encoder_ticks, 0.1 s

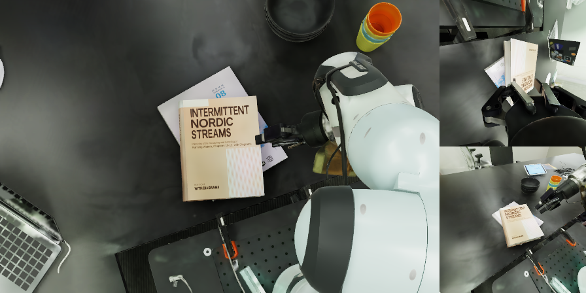R joints 12 8 -38 -154 63 123 -68, 351 -17 123, 15 70 -70, 16 68 71, 55. Camera 179 144 1190, 18 -5 -98, -28 -96 0
2186,2134,1613,297,2763,3452,1274,55

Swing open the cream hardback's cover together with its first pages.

2171,2197,1617,329,2808,3395,1224,54
